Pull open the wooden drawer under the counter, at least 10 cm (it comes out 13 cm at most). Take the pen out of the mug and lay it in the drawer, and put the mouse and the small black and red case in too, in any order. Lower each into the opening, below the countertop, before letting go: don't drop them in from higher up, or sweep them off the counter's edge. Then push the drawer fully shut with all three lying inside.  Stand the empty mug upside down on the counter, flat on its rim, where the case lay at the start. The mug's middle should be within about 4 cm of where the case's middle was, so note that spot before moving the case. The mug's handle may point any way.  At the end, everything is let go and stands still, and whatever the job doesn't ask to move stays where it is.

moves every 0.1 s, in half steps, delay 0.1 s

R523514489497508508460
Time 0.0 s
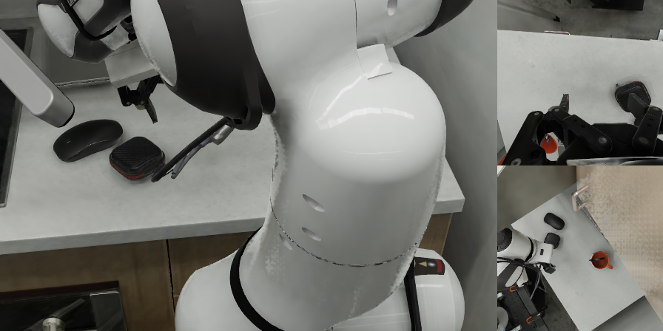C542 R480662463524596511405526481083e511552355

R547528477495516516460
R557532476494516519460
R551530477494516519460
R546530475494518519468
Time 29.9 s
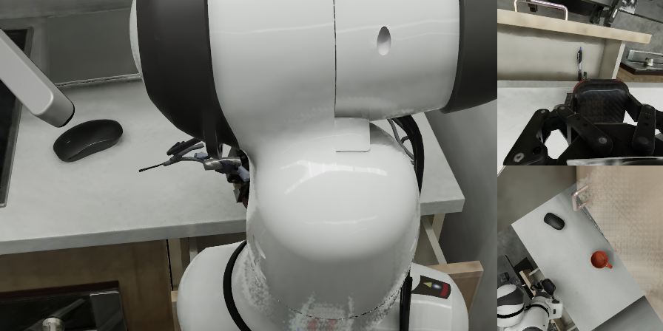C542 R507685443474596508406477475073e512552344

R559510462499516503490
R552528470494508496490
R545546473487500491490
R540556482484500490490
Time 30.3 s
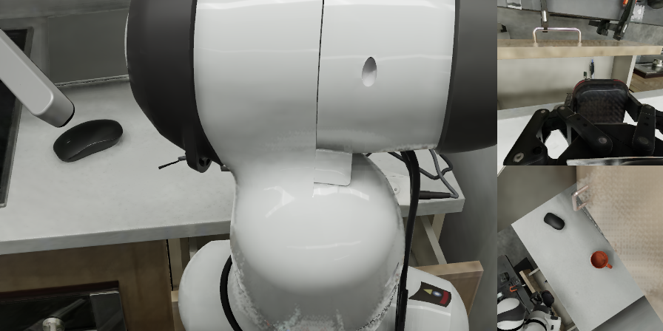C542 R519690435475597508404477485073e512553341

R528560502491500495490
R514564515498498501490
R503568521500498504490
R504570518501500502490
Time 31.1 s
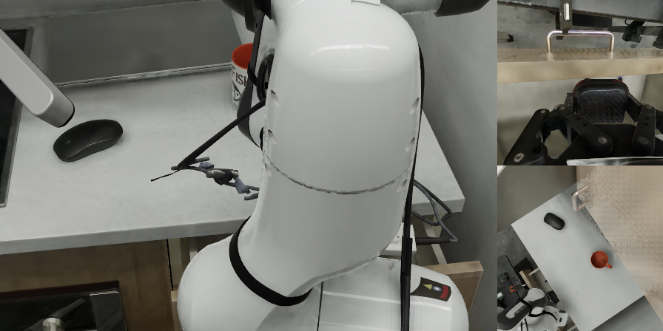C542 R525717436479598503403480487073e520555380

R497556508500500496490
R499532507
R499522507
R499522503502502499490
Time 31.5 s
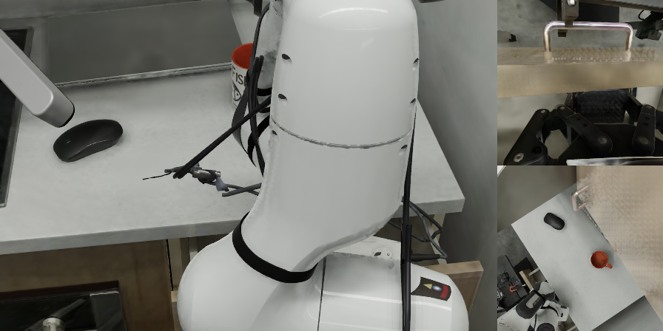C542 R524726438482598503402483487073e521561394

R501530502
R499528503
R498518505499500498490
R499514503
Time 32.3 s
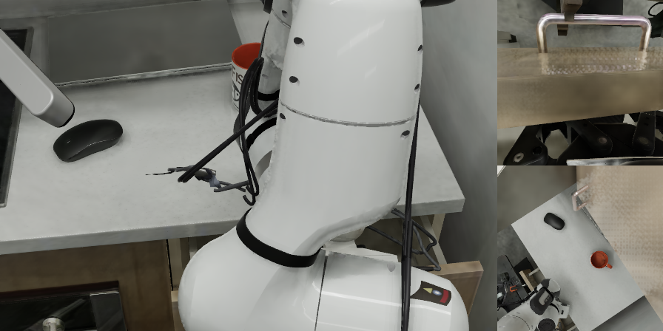C542 R524733438484599502402484487073e523567402

R498504501
hold
hold
hold
R500498500502500499514
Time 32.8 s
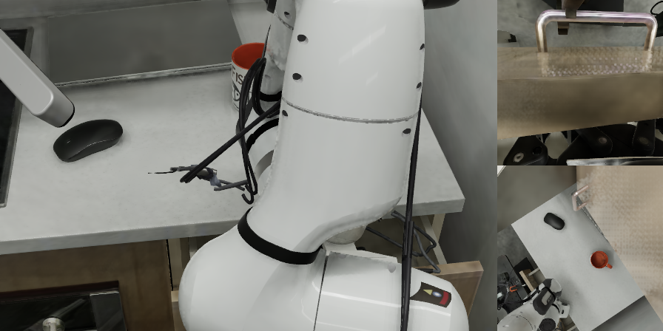C542 R524735438484599502402484487073e524568404

R500498500502500499510
R501460497501500502510
R499420494499500503506
R496390487498498505500
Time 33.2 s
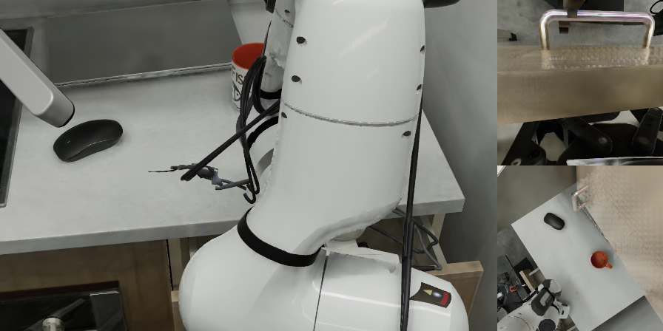C542 R525731439483599503402484487083e523565399

R492394484
R497404499503488505500
R493402508508478507500
R481404516513470509500
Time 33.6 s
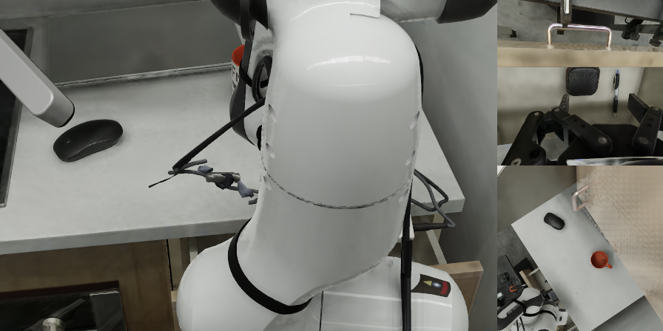C542 R523709438480598504404481480083e518553371

R476412519512466507500
R466434526512464505500
R459448534509464505500
R449466536506464504500
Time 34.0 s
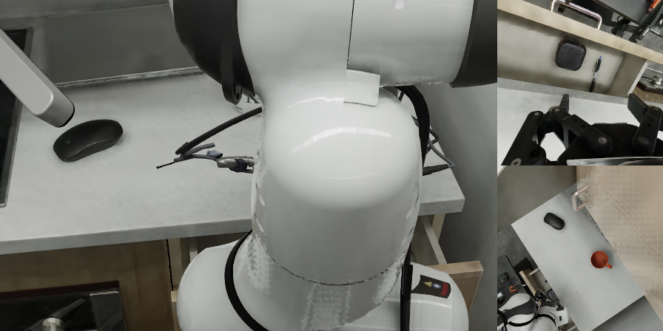C542 R517691443474596507413480455083e517551353

R447474537505464502500
R466488526503478501500
R464494527503478501500
R455494531504470500500
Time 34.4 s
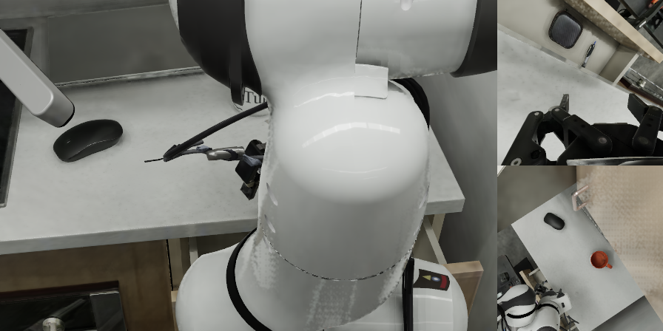C542 R509687449471596505424480438083e517551354

R457492530503478501500
R459494529502478499500
R457492530504470500500
R457490530503476501500
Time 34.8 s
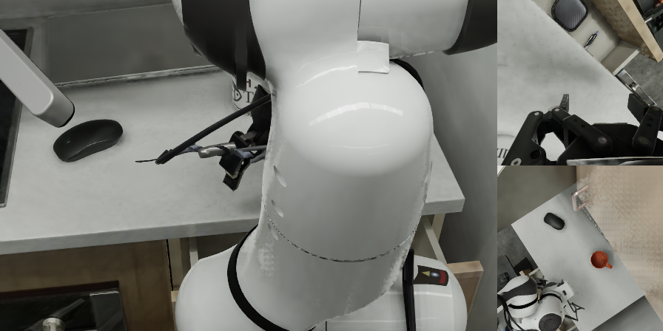C542 R500685455471596502439483423083e516551359

R459494529502478499500
R458494532504470498500
R456492528503476501500
R457494530501476502500
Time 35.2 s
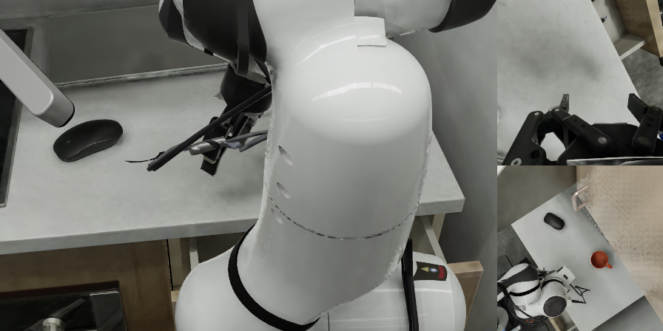C542 R490683461471596499455485412083e515552365

R460494531503470501500
R459492529503478501500
R454498529503478501500
R458498532504470500500
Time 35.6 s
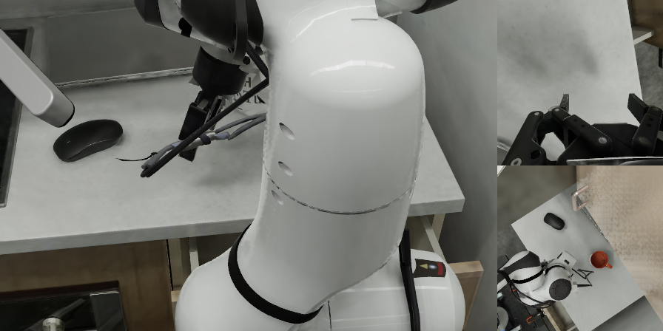C542 R481681467471596495472487405083e513553372

R457496530503476501500
R457500530503476501500
R458500532504468503500
R460498527502478504500
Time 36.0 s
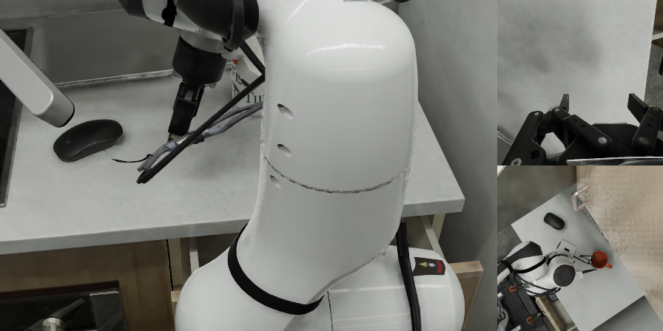C542 R473681473472596493492490401083e512555378

R459502529501478502500
R458502532505468502500
R458498527504478503500
R458506527504478503500
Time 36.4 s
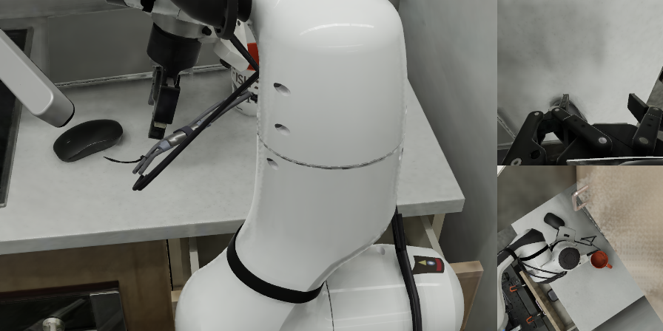C542 R463680479472595490511492401083e510558386

R460506531505468502500
R458502527502478504500
R463504525501482502500
R474504524504478503500
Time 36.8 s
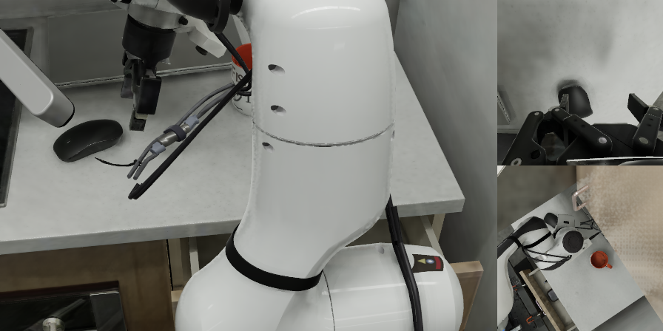C542 R456681484473595487528495404083e507562393

R457500526504476503500
R472506516501486502500
R486504513501490502500
R486500512501488502500
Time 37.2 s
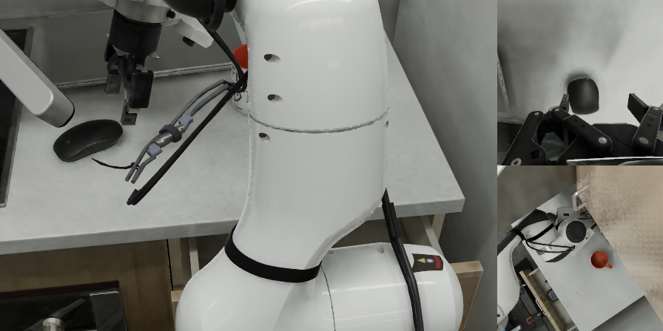C542 R450682488473595486540498409083e506565398

R478500513501488502500
R481506512501490502500
R487504509501492502500
R487502509500492500500
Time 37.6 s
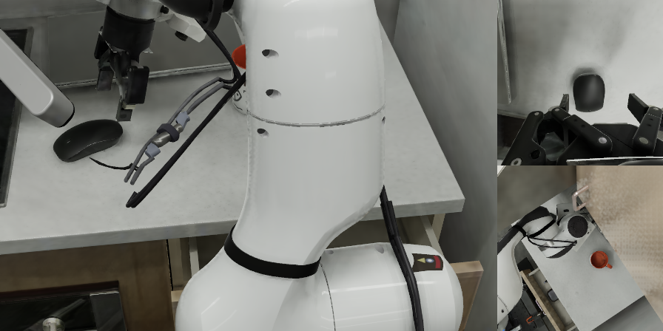C542 R447682490473595485547499412083e505566401

R485502510500492500500
R485502510501492502500
R490502507501494502500
R496502502
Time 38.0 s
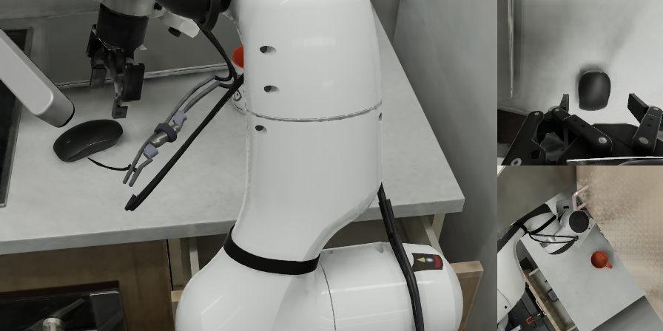C542 R445682492474595484552500414083e504568403

hold
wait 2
R492524493
R487542486
R487548486
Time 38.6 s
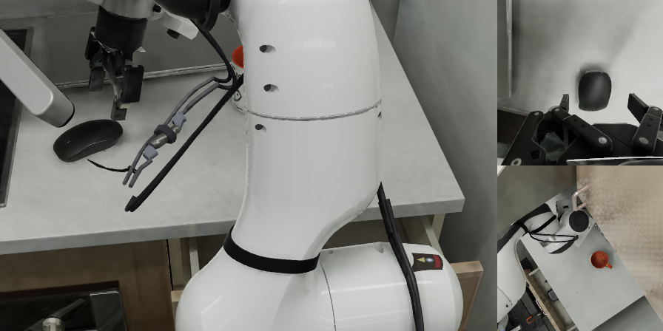C542 R444684491474595483552499415083e504569403

R491530491502502499500
R494518496
R493518495
R494522496
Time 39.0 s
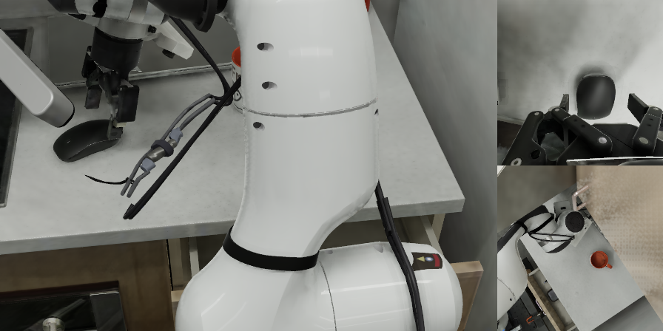C542 R442691489474595484552500415083e503570405

R495518498
R496514500
R495514498
R495516498
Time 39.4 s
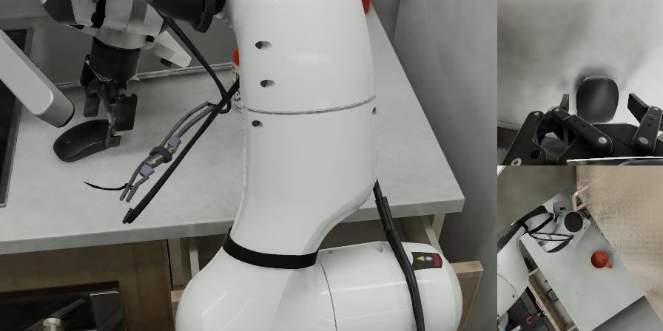C542 R441694488474595484552500414083e503571406

R496514497
R497506499
hold
hold
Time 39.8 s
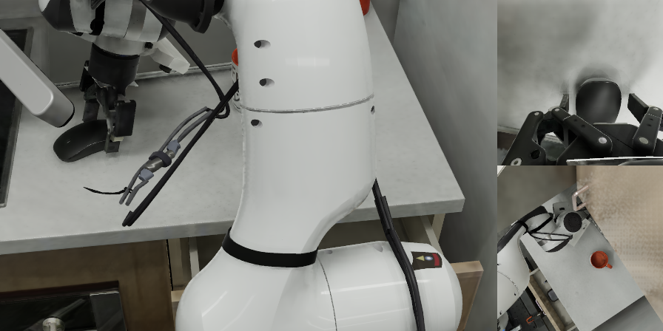C542 R440696488474595484552500414083e502572407

hold
R498500501500500500460
R500500500500500500460
R500498500500500500460
R500498500500500500460
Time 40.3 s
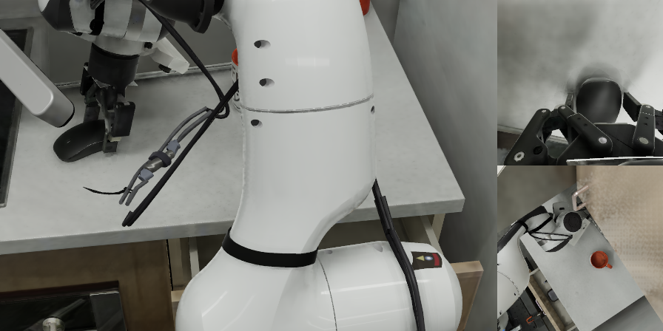C542 R440696488474595484552500414072e502572407

R500498500500500500460
R500500500500500500460
R514466493499514498460
R527434487496526495490
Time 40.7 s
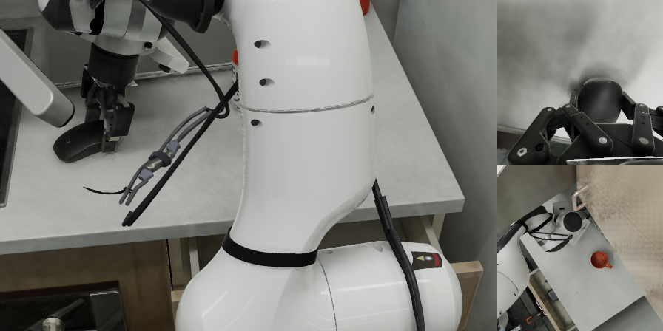C542 R440696488474595484550499413062e503571406

R548438472496530493490
R557472463494530492490
R544506472497522495490
R544504476498522496490
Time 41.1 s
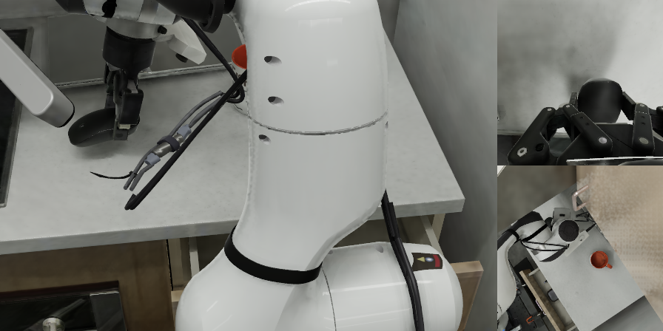C542 R450687483476596486531494405062e506563396

R550492471497528495490
R552496470497522495490
R550498471497522495490
R550500471495528494490
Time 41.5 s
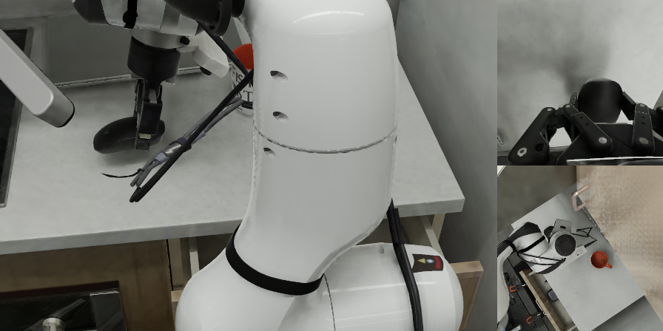C542 R460686477478597488514491401062e508560389

R551498473497522495490
R551496473499522494490
R551498468497526495490
R550500471497522495490
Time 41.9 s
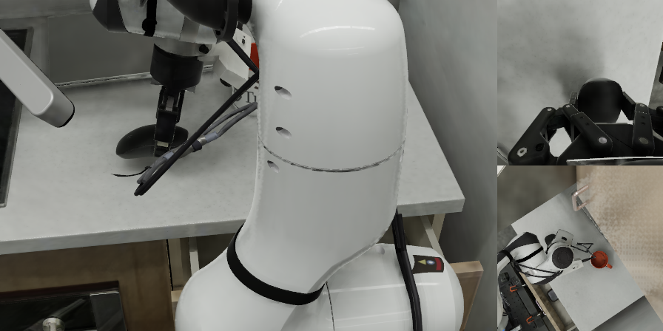C542 R470686472480597489495488401062e510557383

R551496473497522495490
R553498472496526493490
R550500471497522495490
R551496473499522494490
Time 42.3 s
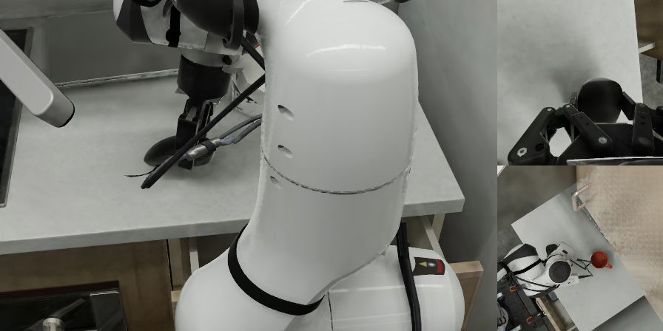C542 R481686466483598490477486404062e512554376

R552496470496528493490
R550498471496522493490
R553498472497522495490
R552498470496526493490
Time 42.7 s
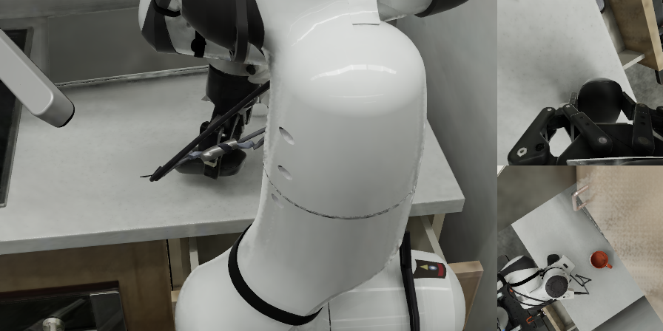C542 R492685460486598490459485410062e514553369

R550498471497522495490
R550496471497522495490
R552496470496526493490
R551498473496522493490
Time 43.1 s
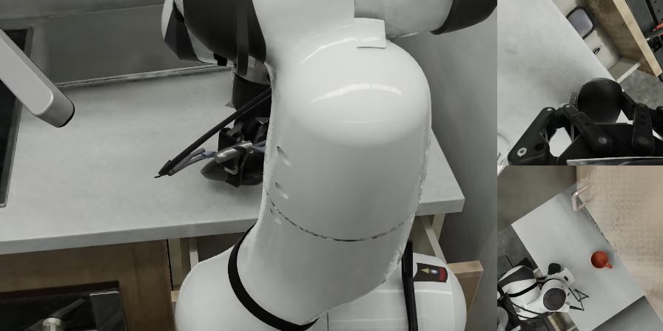C542 R502685454488599490443485419062e516552363

R550498471497522495490
R554498469497526495490
R550498471497522495490
R548496472497522495490
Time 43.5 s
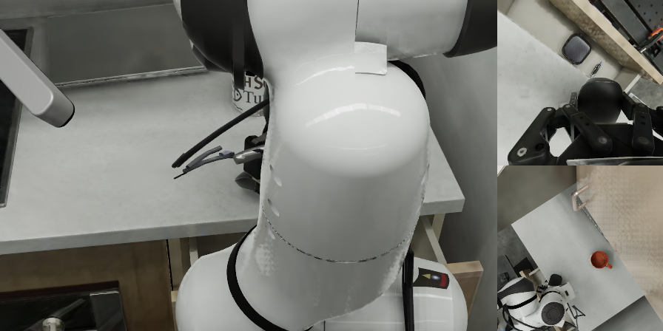C542 R514685448491599490429486431062e516551358

R550498471495526494490
R553498472496522493490
R550496471497522495490
R551496468496526493490
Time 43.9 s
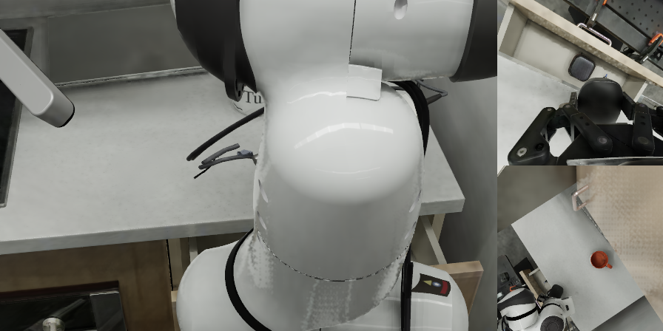C542 R523685443493599488418488443062e517551354

R550498471497522495490
R551498473497522495490
R551498468496526493490
R550498471496522493490
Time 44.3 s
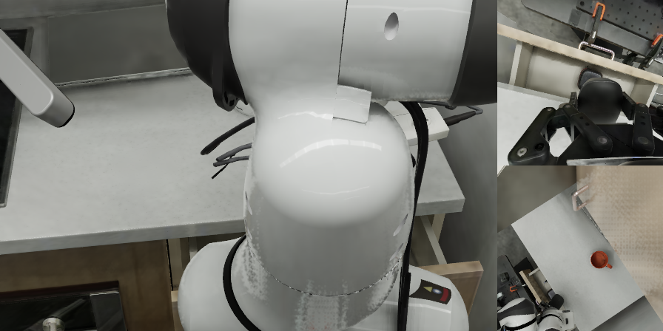C542 R533684438495599487409490459062e516551349

R548500472496522495490
R553504472493526495490
R550504475493522495490
R539528488487516497490
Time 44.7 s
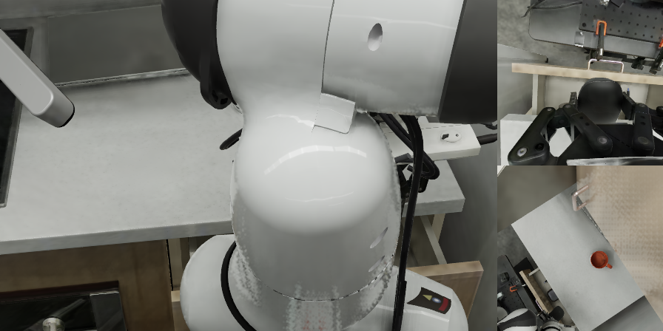C542 R544684431497599484403494478062e516552348

R530550497479516502490
R531548500481514503490
R521546516489506505490
R503546523493500508490
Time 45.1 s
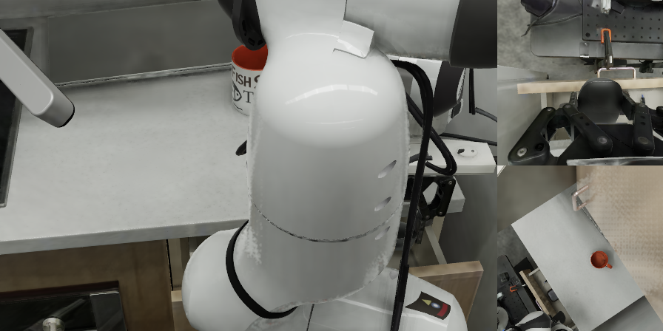C542 R552693430494596473401491490062e522552365

R498568528491500509490
R501572542505500511490
R498560546523498511490
R494536529525498510490
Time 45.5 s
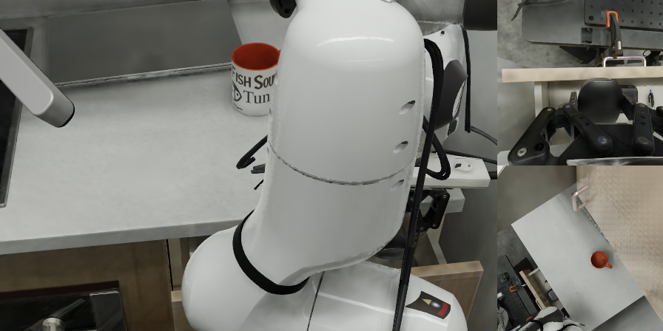C542 R552706436489596473402486490062e527556379

R496530511526502507490
R497528513532504506490
R497546508534504506490
R495556503527504505490
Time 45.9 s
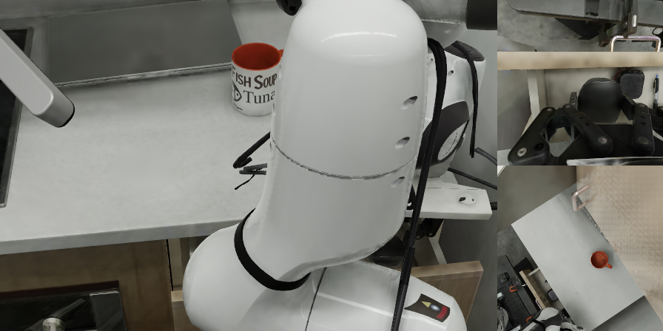C542 R552713440484598493402483488062e529557382

R495548509518504505490
R500536509508502503490
R502526508
R501528506
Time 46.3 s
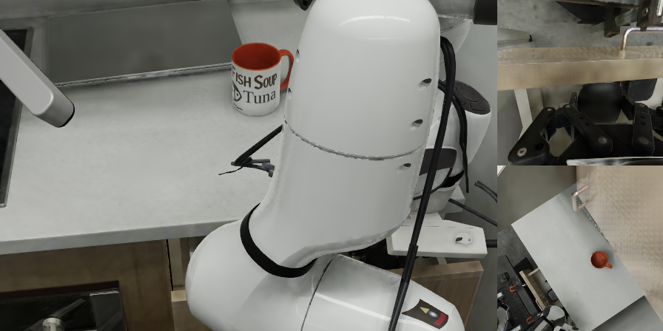C542 R551722440481598504402482488062e532560389

R500526504
R502518504498500501490
R502514504
R501516502
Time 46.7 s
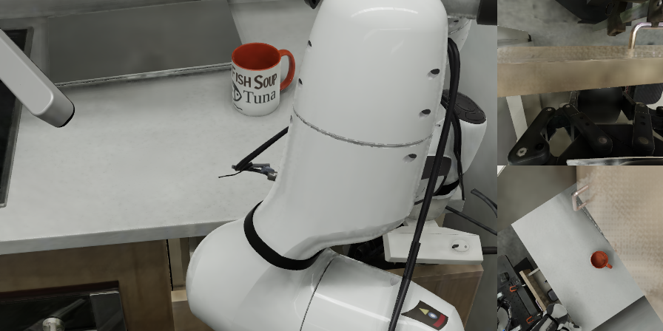C542 R551726441481598503402482488062e534563393

R501516502
R501516502
R501510502
R503506501
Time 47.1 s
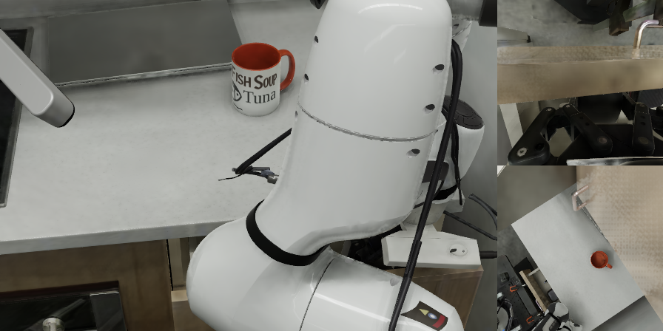C542 R551729441481598502402481488062e536565396

hold
hold
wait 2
R500500500501500502514
R500500500500500500513
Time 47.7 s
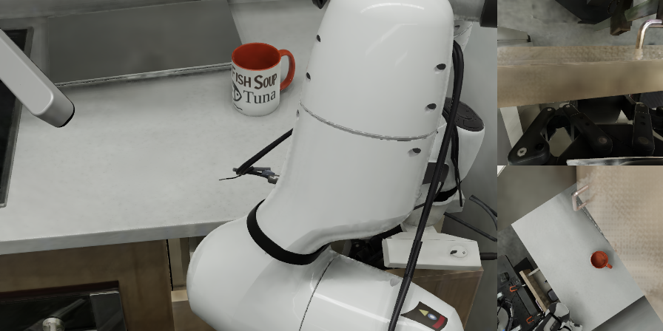C542 R551730441481598502402481488062e536565396

R501454497502500495513
R501408493504500489508
R508378480503500487500
R519388471498500492500
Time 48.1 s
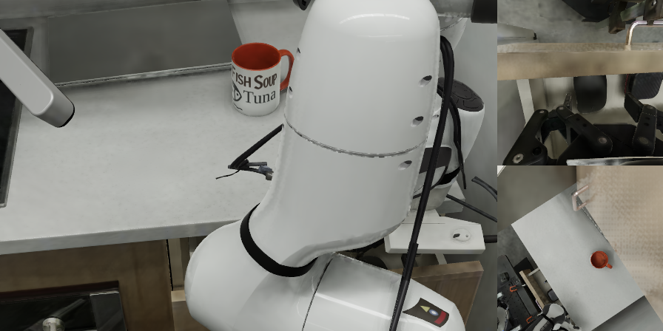C542 R552718442486599505402487487075e531559387

R544432463491500495500
R551458459487500497500
R549472456487500497500
R541484448486500494500
